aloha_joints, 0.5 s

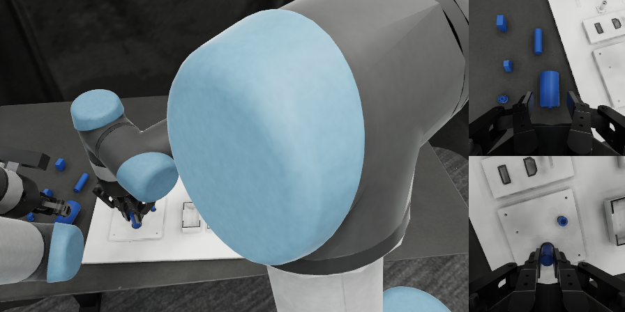R joints -146 -72 118 -136 -91 55, 349 143 57, 1 0 -100, -36 -93 0, 15. L joints -190 -93 155 -177 -95 10, 371 301 75, 40 -15 -91, -36 -93 0, 44. Camera -130 2 726, 67 -10 -74, -15 -99 0
[-3.311, -1.619, 2.700, -3.081, -1.659, 0.181, 0.51, -2.549, -1.258, 2.051, -2.375, -1.580, 0.961, 0.18]

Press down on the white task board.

[-3.311, -1.619, 2.700, -3.081, -1.659, 0.181, 0.51, -2.551, -1.268, 2.045, -2.352, -1.575, 0.959, 0.36]
